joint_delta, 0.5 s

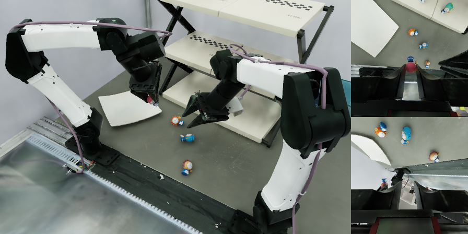R joints 49 88 71 -52 -20 88, 159 11 162, -6 47 -88, -60 -72 -35, 37. L joints -57 61 63 -70 -25 -65, 156 149 195, 53 -6 -84, 18 -97 18, 29. Camera -395 -261 700, 65 38 -65, 51 -86 0

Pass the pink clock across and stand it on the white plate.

R649512479457776476501 L658540534388572820484
